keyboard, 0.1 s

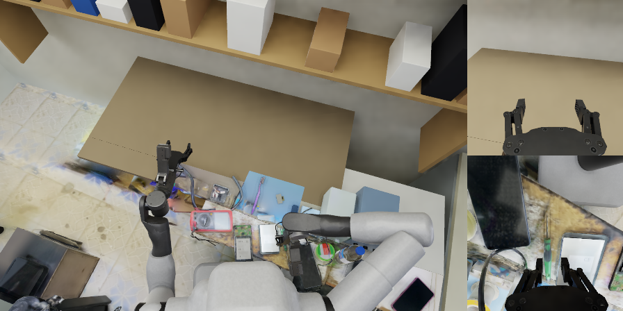R 203 1192 185, 1 100 -6, -99 0 -14, 27. L -207 983 514, 13 24 96, 99 0 -14, 72. Camera 1245, 0 90 43, 100 0 0

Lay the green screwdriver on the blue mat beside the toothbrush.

R> d1 s1
